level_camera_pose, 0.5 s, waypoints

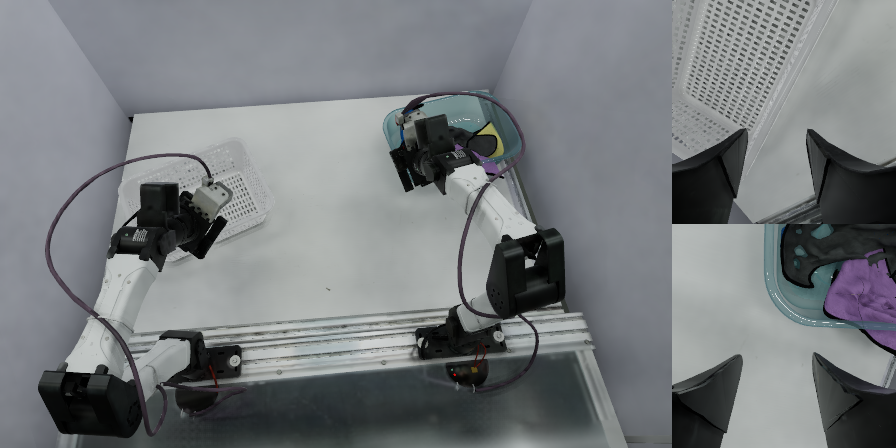R 186 830 573, -9 76 64, 92 -19 36, 65. L -320 823 414, 16 79 60, 80 25 -55, 56. Camera 993, -2 89 47, 100 2 0
R547707393491576564592481536065 L420706353516579560580525445056

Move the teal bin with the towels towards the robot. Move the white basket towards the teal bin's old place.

R542711399504584554565457562065 L420707353500592539542536417056
